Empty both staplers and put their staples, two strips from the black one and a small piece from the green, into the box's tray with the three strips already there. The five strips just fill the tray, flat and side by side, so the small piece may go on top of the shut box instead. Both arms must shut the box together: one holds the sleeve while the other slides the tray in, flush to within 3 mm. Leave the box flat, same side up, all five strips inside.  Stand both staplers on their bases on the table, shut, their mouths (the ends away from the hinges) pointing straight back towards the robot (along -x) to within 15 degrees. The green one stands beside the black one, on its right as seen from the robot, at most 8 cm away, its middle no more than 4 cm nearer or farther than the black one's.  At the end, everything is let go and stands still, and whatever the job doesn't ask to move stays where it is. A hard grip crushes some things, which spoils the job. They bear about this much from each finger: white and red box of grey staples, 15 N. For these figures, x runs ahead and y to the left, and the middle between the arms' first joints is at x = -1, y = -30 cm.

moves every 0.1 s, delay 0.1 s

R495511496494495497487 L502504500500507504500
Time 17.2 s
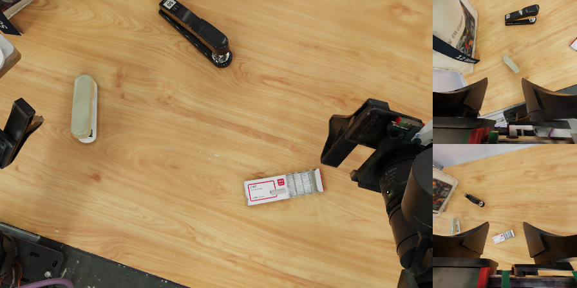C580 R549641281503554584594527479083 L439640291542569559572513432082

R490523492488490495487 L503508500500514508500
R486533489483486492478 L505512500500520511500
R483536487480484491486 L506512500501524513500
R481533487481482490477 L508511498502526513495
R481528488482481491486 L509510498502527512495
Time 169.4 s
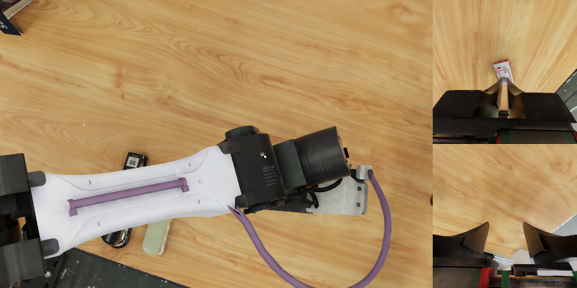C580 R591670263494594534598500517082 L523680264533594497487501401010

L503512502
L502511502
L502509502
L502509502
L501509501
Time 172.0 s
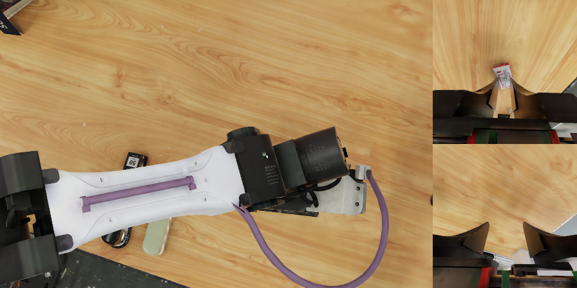C580 R591670263494594534598500517082 L523684265532595496486501401027

L497453503
L485446507
L474440512
L463438516
L457438518
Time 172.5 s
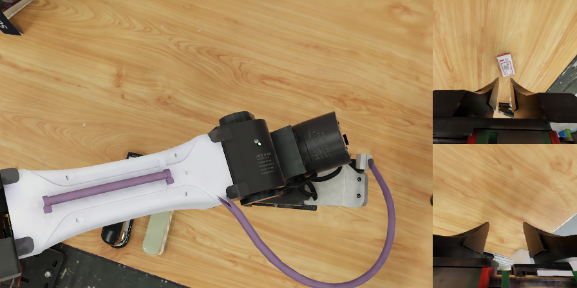C580 R591670263494594534598500517082 L519672267532595497489500401027

L453441517
L451446515500504501500
L464462507500504502500
L478476500500505501500
L491487495500505501500
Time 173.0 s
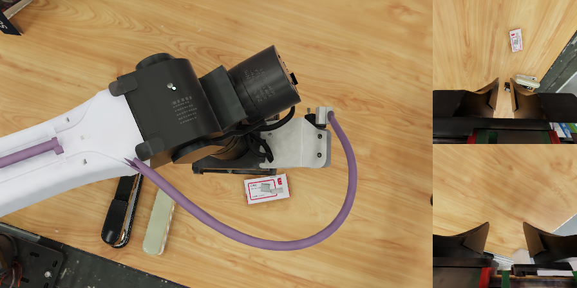C580 R591670263494594534598500517082 L505654276533594498491501400027

L496491495499504500500
L498491495500503499500
L499490496500503498500
L500490497500502498500
L501490498
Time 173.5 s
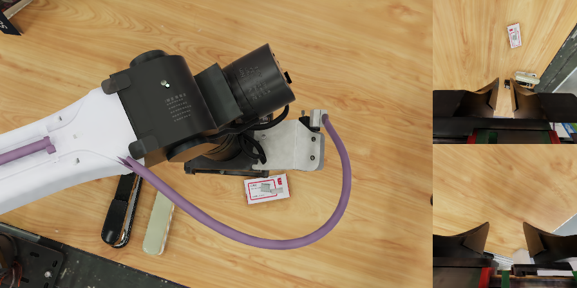C580 R591670263494594534599500517082 L503653275531595497488500401027

L501492499
L501496499
hold
hold
L500502500
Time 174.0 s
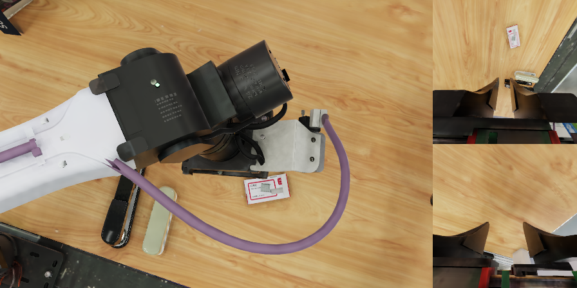C580 R591670263494594534599500517082 L503651274533594496487501401027

L500502501
hold
hold
hold
hold
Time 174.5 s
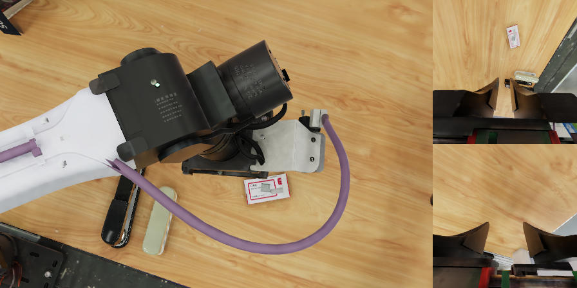C580 R591670263494594534599500517082 L503651274533594496487501401027

hold
hold
hold
hold
hold
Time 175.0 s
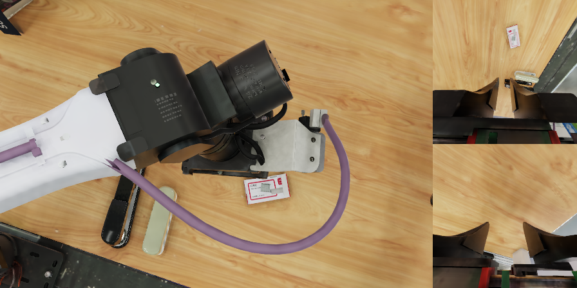C580 R591670263494594534599500517082 L503651274533594496487501401027

hold
hold
hold
hold
hold
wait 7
done
